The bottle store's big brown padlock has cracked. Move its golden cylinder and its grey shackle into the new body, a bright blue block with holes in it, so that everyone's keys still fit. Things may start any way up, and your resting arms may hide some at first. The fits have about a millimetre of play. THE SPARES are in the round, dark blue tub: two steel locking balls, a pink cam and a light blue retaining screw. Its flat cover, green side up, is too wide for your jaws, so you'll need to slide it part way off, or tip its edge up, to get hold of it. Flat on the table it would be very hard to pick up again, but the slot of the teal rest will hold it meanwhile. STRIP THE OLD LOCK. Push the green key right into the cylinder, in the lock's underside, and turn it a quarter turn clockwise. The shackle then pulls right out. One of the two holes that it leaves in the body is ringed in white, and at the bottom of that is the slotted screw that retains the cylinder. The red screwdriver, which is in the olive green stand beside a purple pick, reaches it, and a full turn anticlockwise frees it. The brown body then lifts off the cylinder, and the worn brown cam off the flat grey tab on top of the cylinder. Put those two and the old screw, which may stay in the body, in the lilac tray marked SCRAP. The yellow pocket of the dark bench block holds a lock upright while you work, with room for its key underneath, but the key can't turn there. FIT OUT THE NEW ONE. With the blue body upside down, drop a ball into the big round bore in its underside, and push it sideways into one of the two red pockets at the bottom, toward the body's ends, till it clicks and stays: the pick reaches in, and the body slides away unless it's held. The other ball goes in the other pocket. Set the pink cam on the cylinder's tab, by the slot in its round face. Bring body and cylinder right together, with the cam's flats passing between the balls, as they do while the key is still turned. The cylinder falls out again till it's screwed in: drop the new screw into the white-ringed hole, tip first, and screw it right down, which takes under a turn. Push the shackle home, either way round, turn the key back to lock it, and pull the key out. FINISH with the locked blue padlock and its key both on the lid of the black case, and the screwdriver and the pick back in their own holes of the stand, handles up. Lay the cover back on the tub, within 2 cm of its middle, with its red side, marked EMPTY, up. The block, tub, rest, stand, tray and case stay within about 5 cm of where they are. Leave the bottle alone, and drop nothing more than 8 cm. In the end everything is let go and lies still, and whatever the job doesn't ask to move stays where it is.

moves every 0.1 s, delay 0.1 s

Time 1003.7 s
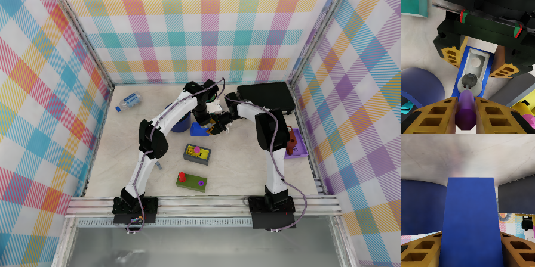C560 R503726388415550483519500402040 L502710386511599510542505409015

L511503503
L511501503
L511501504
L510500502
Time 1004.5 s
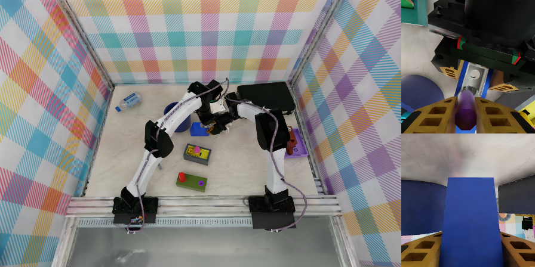C560 R503726388415550484519500402040 L506711388511599511542506409015

L506500498
L505499500
L504499501
L504499501
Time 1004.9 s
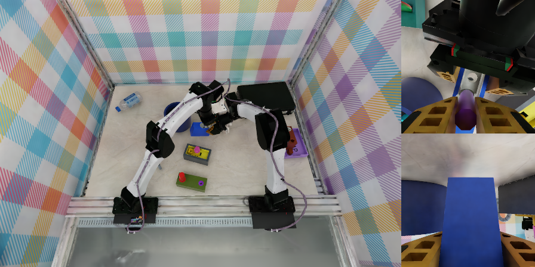C560 R503726388415550484519500402040 L507711387511599511542506409015

L503499499
L503499500
L503499500
L502499499
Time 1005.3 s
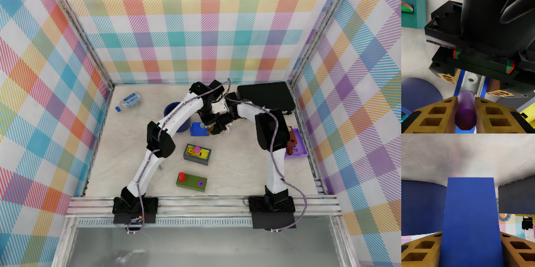C560 R503726388415550484519500402040 L507711387511599511542505410015

L502499499
hold
hold
L501500498
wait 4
L501499498
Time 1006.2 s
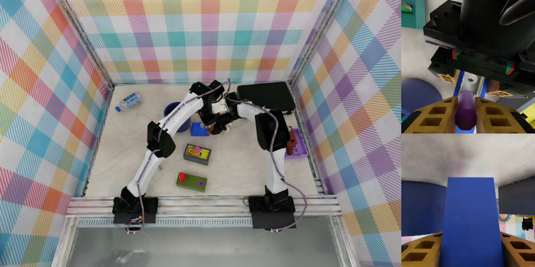C560 R503726388416551484519501402040 L508712387511599511542505410015

R499497499 L500498498
R499497499 L500497498
R499497499 L500497498
R499497499 L496494498
R499497499 L492490498
R499497499 L489487498
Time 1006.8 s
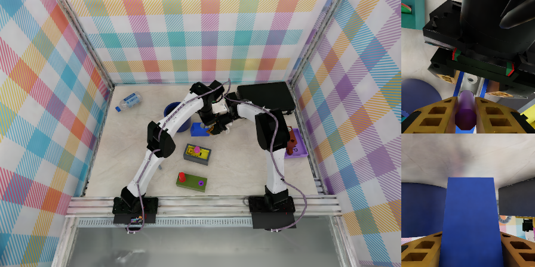C560 R503726388416551484519500402040 L508712387511599510542505409015

R499497500 L487484499
L489477501503500498490
L491469503505499497490
R501501502 L494461502508500496490
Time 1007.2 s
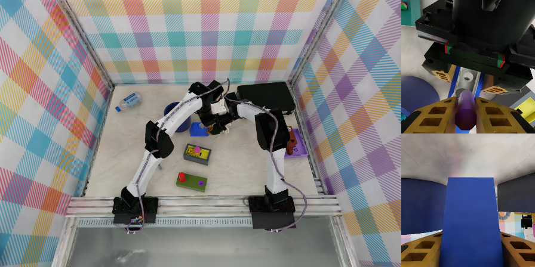C560 R502725387414549483520500402040 L507710385512599509542503409015

R502502502 L495455503509499494490
R502502502 L496449503511499493490
R502501502 L497447503512499493490
R501502502 L496458504510499496490
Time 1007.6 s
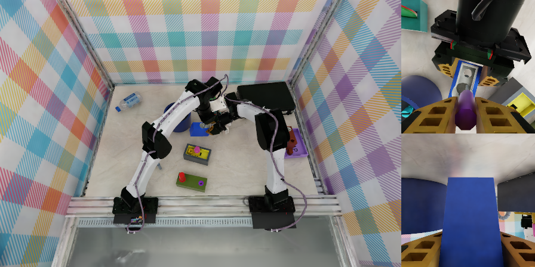C560 R502725387414549483520500402040 L508701385518597514542505409015

R501502502 L495469504508499498490
R501501502 L493480504506498500490
R501501502 L491486504504498501490
R501501502 L491486505504498501490
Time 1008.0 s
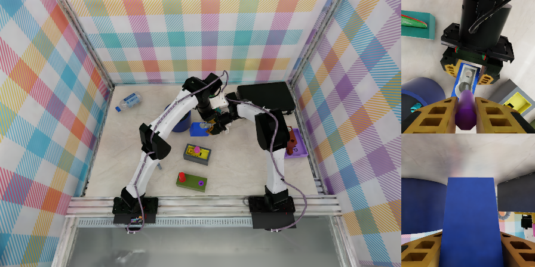C560 R502725387415549483520500402040 L509697385521596516542506409015

R501501502 L491486505504498501490
L492488506505498500490
L493494506504498501490
L494497505503498501490
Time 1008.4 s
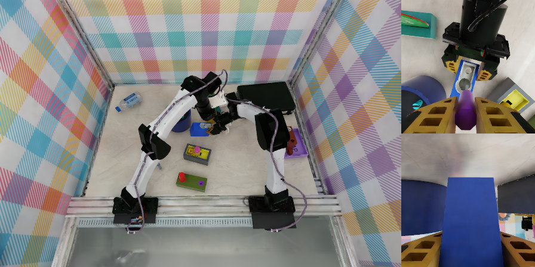C560 R503726387415550483519500402040 L507694383520596517542507409015

L498497507503499500490
L499499505
L500499504
L501500504
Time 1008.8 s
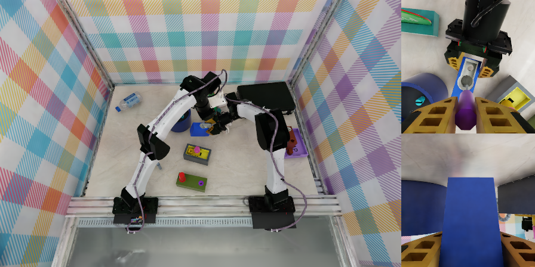C560 R503726387415550483519500402040 L507694384520596519542509410015

L500500503
hold
hold
hold
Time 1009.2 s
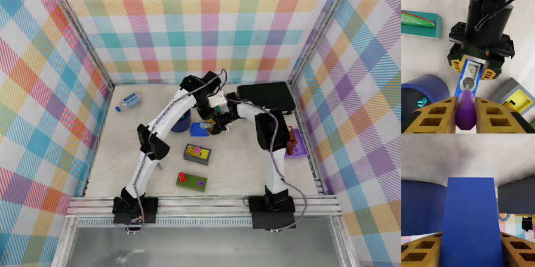C560 R503726387415550483519500402040 L507693385520596520543509410015

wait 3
L501488493501500499490
L502476487503500497490
L505472474502500496490
L507470462501499496490
L512476453499499497490
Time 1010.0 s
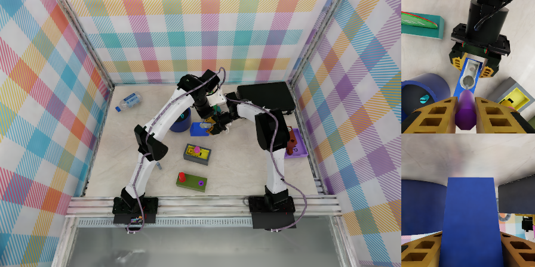C560 R503726388415550483519500402040 L506687381523595522543510411015

L513488465
L510502467496497500490
L505512465495495502490
L504514459494494502490
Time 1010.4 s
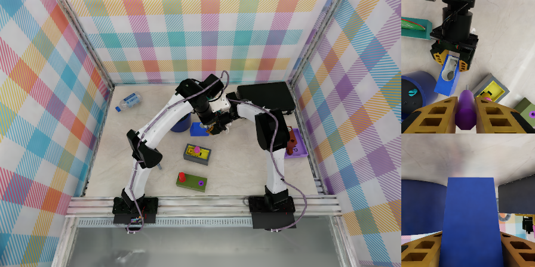C560 R503726388415550483519500402040 L509684368523595519544507411015

L508505468498496499490
L508504470499496497490
L504509470499496498490
L501515463498496500490
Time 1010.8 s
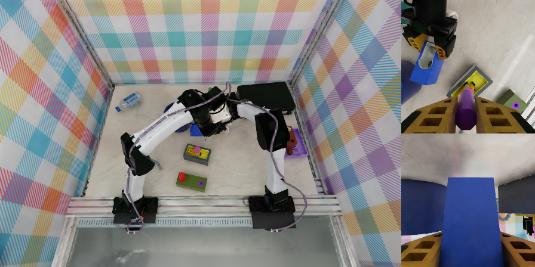C560 R503726388415550483519500402040 L508687356522596516546504411015

L504511471499497499490
L503511472500497497490
L500513471500497497490
L497516464500497497490
